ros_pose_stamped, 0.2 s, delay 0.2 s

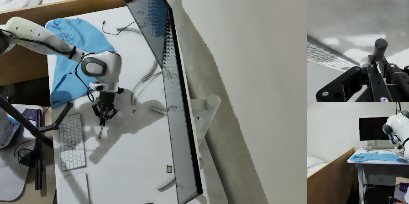R 621 -60 52, -17 -73 -66, 98 -20 -3, 13. Camera 897 -507 1156, -3 46 -89, 100 5 -1
pose: {position: {x: 0.6214, y: -0.0600, z: 0.0518}, orientation: {x: 0.704, y: 0.580, z: -0.326, w: 0.248}}
gripper: {position: 0.0131}

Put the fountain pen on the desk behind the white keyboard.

pose: {position: {x: 0.6228, y: -0.0806, z: 0.0175}, orientation: {x: 0.718, y: 0.567, z: -0.319, w: 0.250}}
gripper: {position: 0.0001}
